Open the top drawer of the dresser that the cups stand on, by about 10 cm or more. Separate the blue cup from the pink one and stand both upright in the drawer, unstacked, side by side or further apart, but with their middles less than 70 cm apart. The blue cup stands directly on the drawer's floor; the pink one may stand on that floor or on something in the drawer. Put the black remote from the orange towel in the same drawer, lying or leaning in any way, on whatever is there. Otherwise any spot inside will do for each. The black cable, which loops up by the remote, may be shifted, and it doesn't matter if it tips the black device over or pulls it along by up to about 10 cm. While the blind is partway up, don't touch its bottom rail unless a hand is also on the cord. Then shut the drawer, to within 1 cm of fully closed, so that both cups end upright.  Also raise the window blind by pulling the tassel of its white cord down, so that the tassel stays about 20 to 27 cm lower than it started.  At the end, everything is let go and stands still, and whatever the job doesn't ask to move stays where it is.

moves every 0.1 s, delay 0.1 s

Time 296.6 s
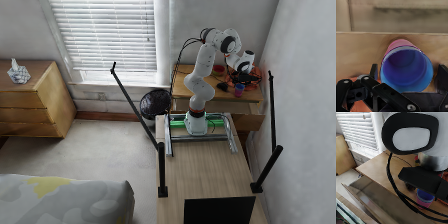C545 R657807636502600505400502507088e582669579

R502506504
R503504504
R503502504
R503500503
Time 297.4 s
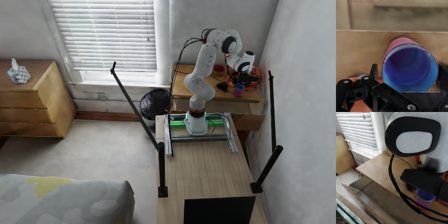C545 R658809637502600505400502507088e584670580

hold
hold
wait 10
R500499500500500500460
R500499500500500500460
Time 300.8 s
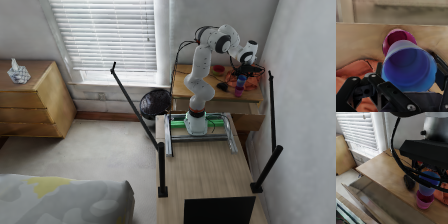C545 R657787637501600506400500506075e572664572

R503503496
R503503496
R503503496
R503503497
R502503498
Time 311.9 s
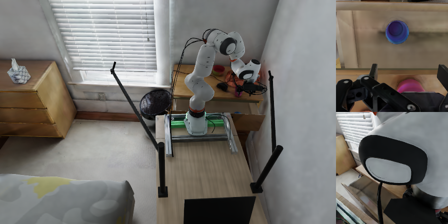C545 R661807614500600506400499507089e581667573

R490465539497499499500
R494481539496499499500
R499493533496499499500
R504499525496499499500
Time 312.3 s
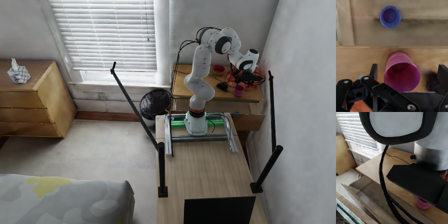C545 R657797625500600506400500507089e574664570

R507501519496499499500
R509503515497499499500
R509504513497499499500
R509505512497499499500
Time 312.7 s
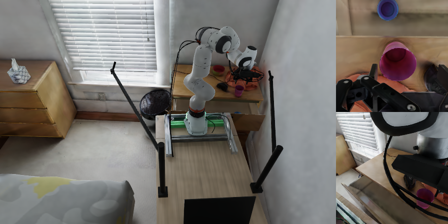C545 R655795632500600505400500508089e574665572

R509505511497498499500
R509505511497498499500
R509504511497498499500
R509504510496499498500
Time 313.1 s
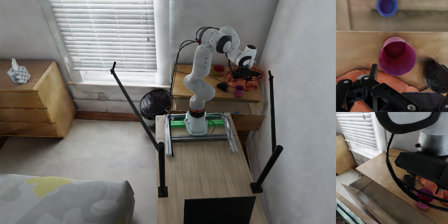C545 R655795635500600505400499507089e574665573

R509505507497499498500
R509505505497499499500
R509506502497499499500
R510506501497499499500
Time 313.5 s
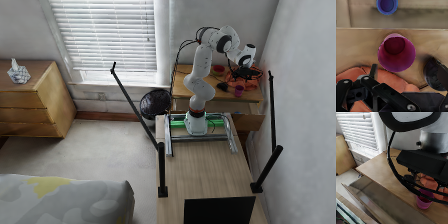C545 R655795636500600504400500507089e575665574

R510506501497499499500
R510505501497499499500
R509505501
R507504501
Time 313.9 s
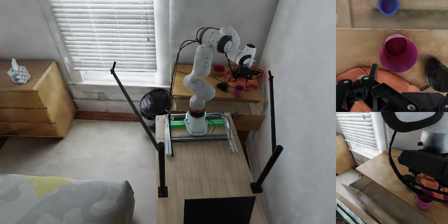C545 R656795637501600502400501507089e576666575

R504502500
R502500499
hold
R499498499
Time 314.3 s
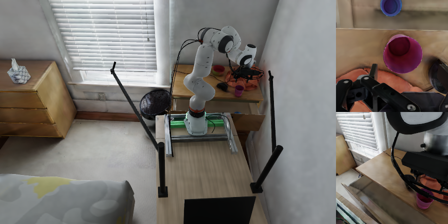C545 R658796637501600501400501507089e577667576

R498498499
R498499499
R498499499
R498499499
R498499499
R498499499
R498499499
R498499499
R498499499
R498499499
R498499499
R498499499
hold
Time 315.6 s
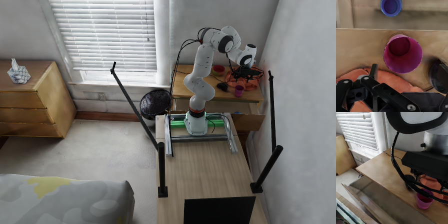C545 R657796637501600501400501506089e577666575

hold
hold
hold
hold
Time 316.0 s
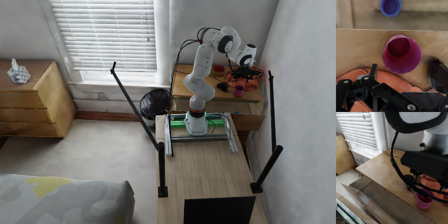C545 R657796636501600501400501506089e577666575

R501503501
R501506501
R501509501
R501512502
R503514503
R504515504
R506515505
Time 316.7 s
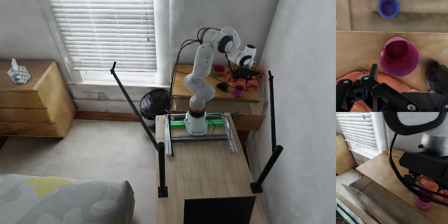C545 R656798636500600500400500506089e577666575

R506516505
R506516506
R506517506
R506517506
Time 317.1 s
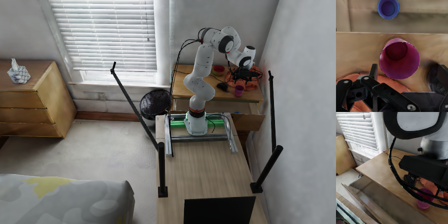C545 R656800636500600500400500506089e578667576

R507518506
R507518506
R507516506
R506516506
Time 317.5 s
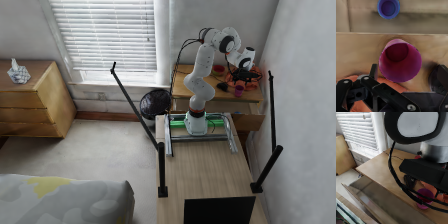C545 R656802636500600500400500506089e579668577

R506517506
R506517506
R506518506
R506518506
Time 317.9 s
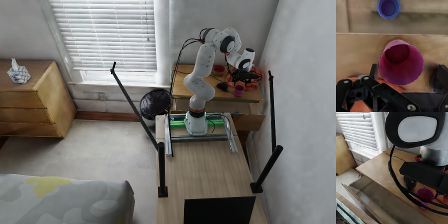C545 R656805636500600500400500506089e581668579

R506518506
R506517505
R506517505
R506517505
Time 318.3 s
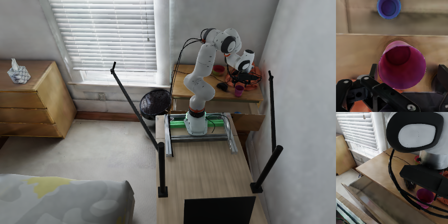C545 R656808636500600500400500506089e583669580

R506517506
R506518506
R506518506
R506516505
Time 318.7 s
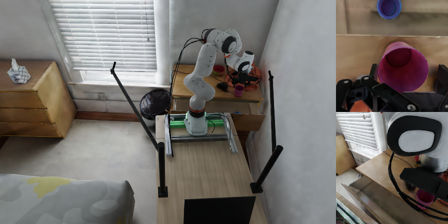C545 R656811636500600500400500506089e584670581

R505513505
R506511505
R506509505
R506508506
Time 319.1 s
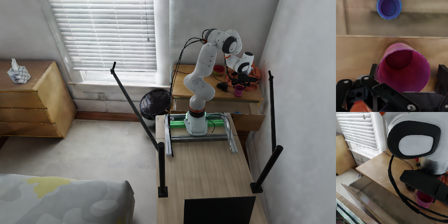C545 R656812636500600500400500506089e585671582

R506508505
R506508505
R505507505
R503505504
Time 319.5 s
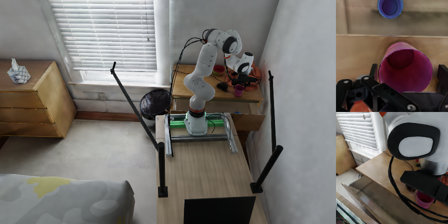C545 R657814636501600501400501506089e586671582

R503503504
R502500503
R501499503
R500498502
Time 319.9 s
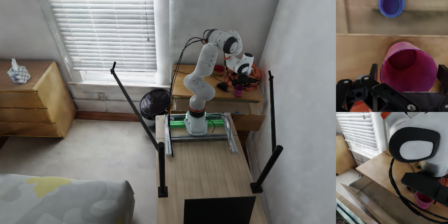C545 R658815637501600501400501507089e587672583

hold
hold
hold
hold
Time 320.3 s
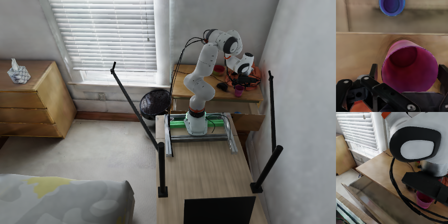C545 R658814638501600502400501507089e587672583

R499500498
R499500498
R499500498
R499500498
R499500498
R499500498
R499500498
R499500498
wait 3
R500499499500500500460
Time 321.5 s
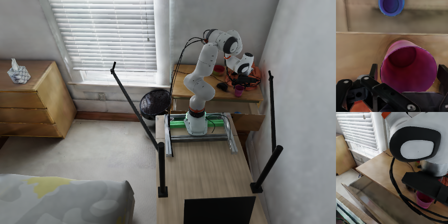C545 R657815638501600501400501506089e587672583

R500499499500500500460
R500499499500500500460
R500499499500500500460
R500499499500500500460
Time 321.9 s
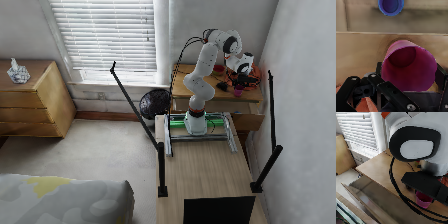C545 R657815638501600501400501506075e587672583

R500499499500500500460
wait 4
R500492499
R500485499
R500477499
R500471500
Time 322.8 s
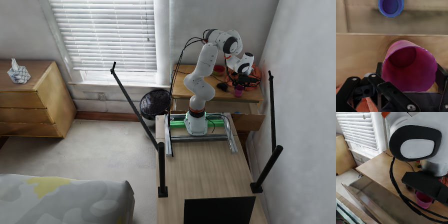C545 R657813637500600501400500506075e586671582

R500476501
R500484501
R500492501
R500498500
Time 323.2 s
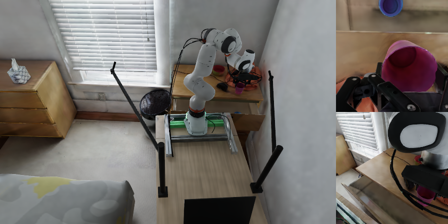C545 R657807637500600501400500506075e583669580

hold
hold
R491500489
R481500477
R481499477
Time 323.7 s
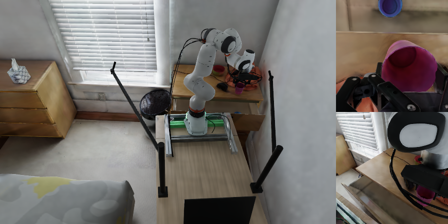C545 R656808635499600501400499506075e582669579

R477497472
R475496469502500497490
R472496465502500497490
R477496472502500497490
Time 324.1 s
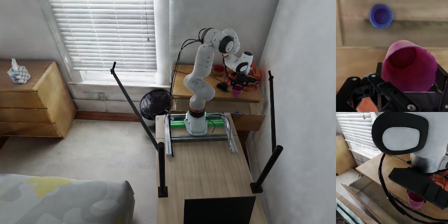C545 R648808627498600500400498506075e577666575

R477500472502500497490
R476503471503500497490
R474508467503500497490
R481506475502500497490
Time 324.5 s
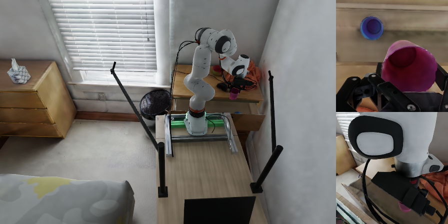C545 R641810619498600500400498506075e572664571

R488516483502500497490
R494526491502500497490
R497538493502500497490
R500533496
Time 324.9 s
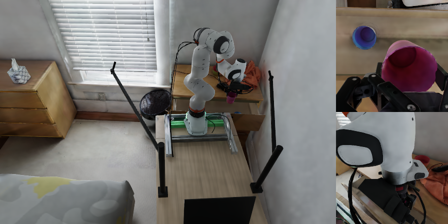C545 R635815612499600501400499506075e572664570

R503540500
R506544504
R507550507
R506542508
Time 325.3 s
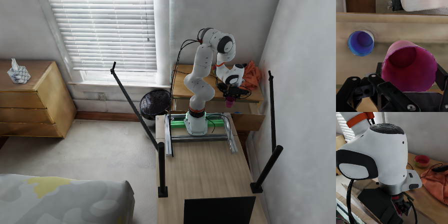C545 R634825610500600501400500507075e579667575

R507545509
R509548510
R511552510
R510544509
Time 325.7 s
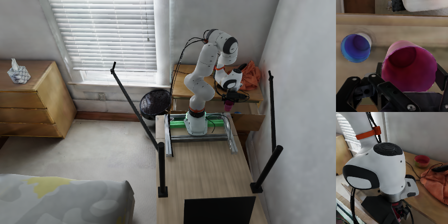C545 R634835610500600501400500506075e588672582

R509547509
R509550510
R508554511
R507545511
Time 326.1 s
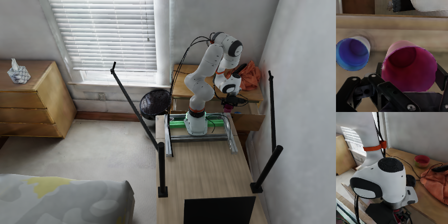C545 R635847610500600500400500506075e598680588

R507545510
R507542511
R507540511
R506531510
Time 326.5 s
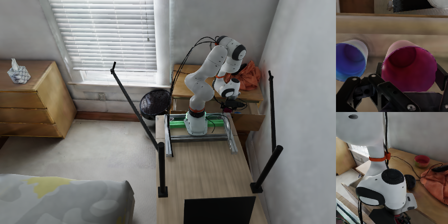C545 R635859611500600500400500506075e607690593

R505528510
R505525510
R504523510503500499490
R504519510503500499490
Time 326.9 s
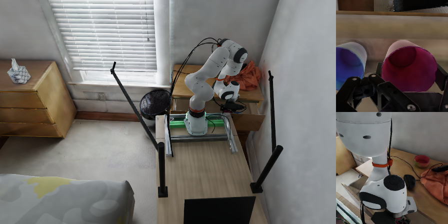C545 R635864611500600499400500506075e611696595

R503517509
R504516509
R503516509
R503517509
